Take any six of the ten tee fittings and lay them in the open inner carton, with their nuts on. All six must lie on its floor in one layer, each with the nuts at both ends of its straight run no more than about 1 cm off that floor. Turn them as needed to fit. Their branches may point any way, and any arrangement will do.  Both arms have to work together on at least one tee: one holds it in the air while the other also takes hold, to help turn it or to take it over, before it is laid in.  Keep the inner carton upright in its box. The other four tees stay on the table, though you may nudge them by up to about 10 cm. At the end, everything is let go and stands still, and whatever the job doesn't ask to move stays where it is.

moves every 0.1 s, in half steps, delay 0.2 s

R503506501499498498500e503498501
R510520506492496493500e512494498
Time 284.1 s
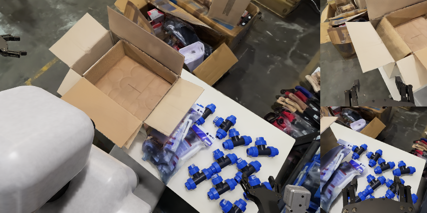C570 R573661251511558580599498487072e505654159 L363664375568559544553501415073e328632267

R518542511483492487500e526488497
R523562517476484479500e536482495
R527578519471478473500e546474497
R527592524464472470500e556468498
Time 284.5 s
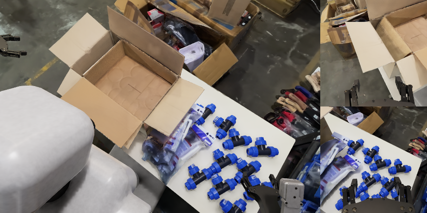C570 R576667253513564576599489492072e508652158 L363664375568559544553501415073e328632267

R521606525460462465500e564464503
R512614525459452464500e567460505
R500620521458444462500e569458511
R487626514458436462500e569454516
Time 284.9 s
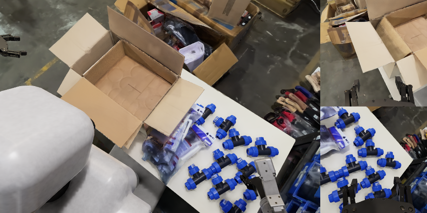C570 R583686257516578560592465520072e519646158 L363664375568559544553501415073e328632267

R472628507458428466500e570452522
R457630493456422472500e570454527
R445628476458418475500e566454531
R436622456461418483500e561456534
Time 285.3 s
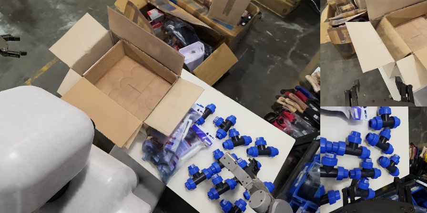C570 R581710260516589543557456570072e534637162 L363664375568559544553501415073e328632267

R431614436460420491500e556458537
R434600420460424495500e551464540
R437584409462430501500e542468538
R447568408465440504500e536474535
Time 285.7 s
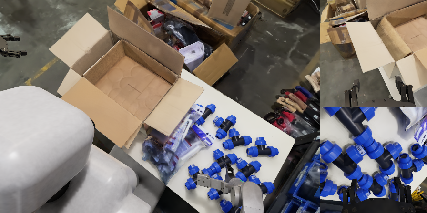C570 R570733251508597524500476597072e545628169 L363664375568559544553501415073e328632267

R461550416472452504500e529478530
R474532434480466505500e519482521
R484520456486480503500e512490514
R494508481494492501500e505496504
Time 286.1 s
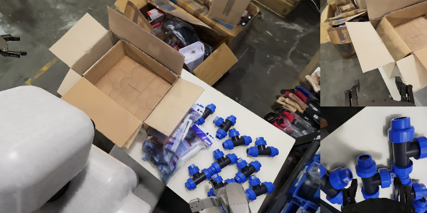C570 R560746233501600502459498591072e552623176 L363664375568559544553501415073e328632267

hold
hold
hold
hold
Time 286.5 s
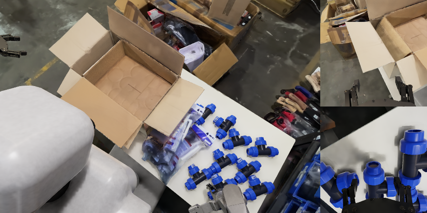C570 R559747231500600499456501590072e554622177 L363664375568559544553501415073e328632267

R498508497500500500483
R496518493500500500483
R498522492500500500489
R500522496
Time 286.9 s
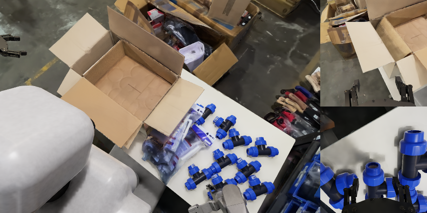C570 R559748231500600500456500590062e554622178 L363664375568559544553501415073e328632267

R502522499
R500522504
R500522504
R501524502
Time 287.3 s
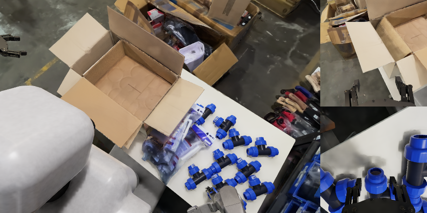C570 R558753229500600499455501589056e554625178 L363664375568559544553501415073e328632267

R501524502
R499524503
R499524503
R498524501
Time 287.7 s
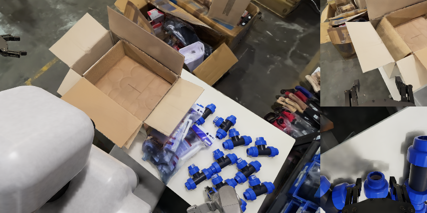C570 R559758229500600500455500589056e551632176 L363664375568559544553501415073e328632267

R500514500500502500460
R500504500500502500460
R500500500500500500460
R500500500500500500463
